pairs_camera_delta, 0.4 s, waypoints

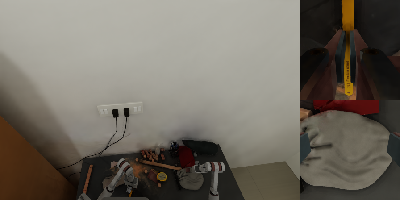R 317 514 1159, -1 46 89, 100 -1 2, 78. L -124 624 1124, -3 70 71, -95 -24 19, 5. Camera 1275, 2 -70 -72

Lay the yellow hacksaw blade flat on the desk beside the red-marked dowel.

R: position x=+0 y=+0 z=+0 rotation rx=-0.1 ry=+0.0 rz=+0.0 | L: position x=-22 y=-28 z=-14 rotation rx=+0.4 ry=+0.0 rz=-0.7 grip=-5
